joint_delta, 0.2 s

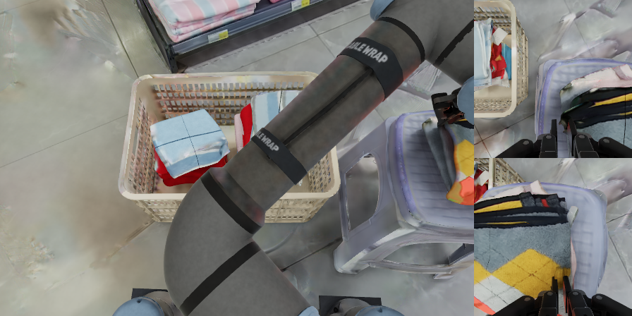R joints -124 -85 -87 -100 106 -40, 332 -548 576, 11 25 -96, 10 -96 -24, 9. L joints -137 -117 -46 -100 94 -51, 391 -341 611, 14 -5 -99, 6 -100 6, 16. Camera 56 42 1164, 40 2 -92, 3 -100 -1

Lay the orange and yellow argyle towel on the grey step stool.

R496498490513499495491 L497500486513500497484
